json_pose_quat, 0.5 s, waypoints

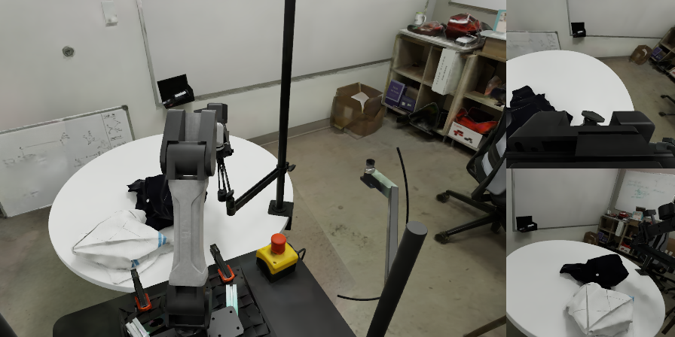R 505 -242 226, 78 -24 -58, -20 -97 13, 20. Camera -391 38 847, 74 -33 -58, -41 -91 0
{"arm": {"position": [0.505, -0.242, 0.226], "rotation": [0.102, 0.888, -0.062, 0.445], "gripper": 0.020}}

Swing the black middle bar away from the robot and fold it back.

{"arm": {"position": [0.447, -0.347, 0.226], "rotation": [0.189, 0.869, -0.249, 0.384], "gripper": 0.000}}
